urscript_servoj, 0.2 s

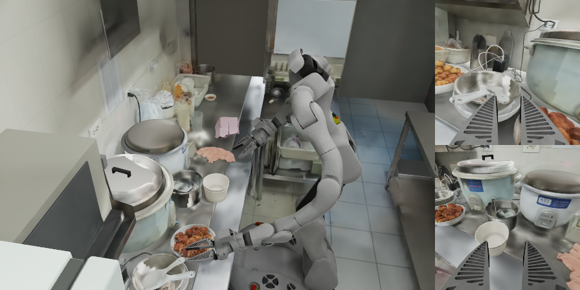R joints -118 -64 -7 -155 33 -14 -35, 273 -94 222, 74 35 -58, 43 -90 1, 74. L joints 90 34 -1 -83 -52 -31 -1, 409 524 114, 94 24 -26, 29 -94 18, 47. Camera 134 1563 1402, 12 -82 -56, -99 -15 0
servoj([-2.0626, -1.1099, -0.1228, -2.6965, 0.5680, -0.2429, -0.6046]) # right
rq_move(99) # right
servoj([1.5714, 0.5869, -0.0238, -1.4538, -0.9141, -0.5348, -0.0123]) # left
rq_move(155) # left

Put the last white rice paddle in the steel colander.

rq_move(97) # right
servoj([1.6850, 0.5875, -0.0462, -1.5535, -0.9044, -0.5586, 0.0228]) # left
rq_move(152) # left
